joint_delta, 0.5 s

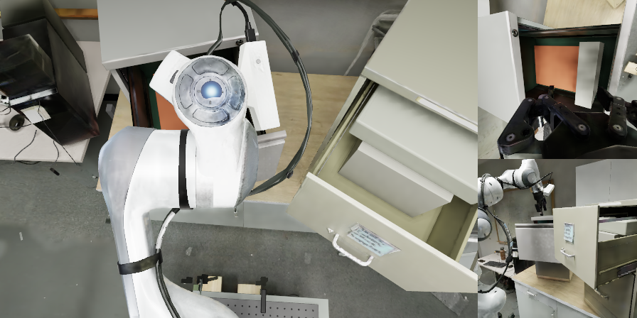R joints 17 -14 -13 -81 2 95 -102, 530 26 726, 46 13 -88, -85 -23 -48, 75. Camera 196 -58 1299, 36 3 -93, 6 -100 -1

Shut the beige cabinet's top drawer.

R495483508469498505500499
